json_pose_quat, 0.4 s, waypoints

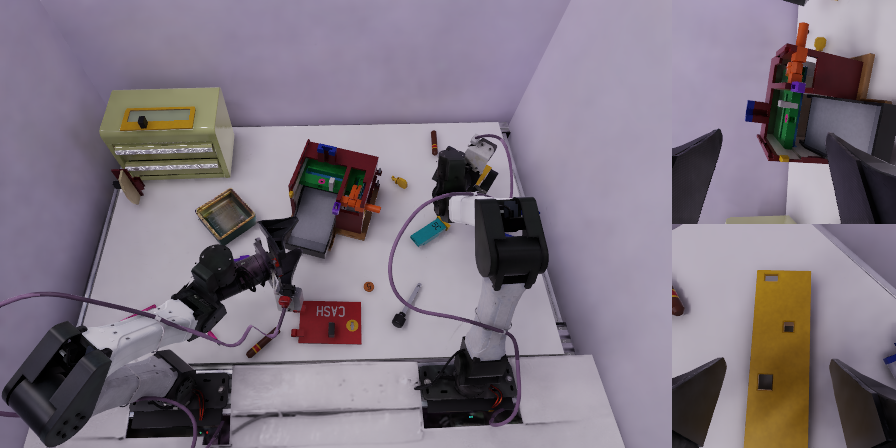R 499 -384 71, 71 -59 -39, -64 -77 -1, 86. L 265 53 191, 46 -88 -10, -30 -5 -95, 86. Camera -156 -6 958, 51 -3 -86, -4 -100 1
{"right": {"position": [0.499, -0.384, 0.071], "rotation": [0.186, 0.783, -0.286, 0.521], "gripper": 0.086}, "left": {"position": [0.265, 0.053, 0.191], "rotation": [0.062, -0.281, 0.685, -0.669], "gripper": 0.086}}

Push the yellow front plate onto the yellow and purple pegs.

{"right": {"position": [0.507, -0.390, 0.056], "rotation": [0.200, 0.779, -0.297, 0.515]}}
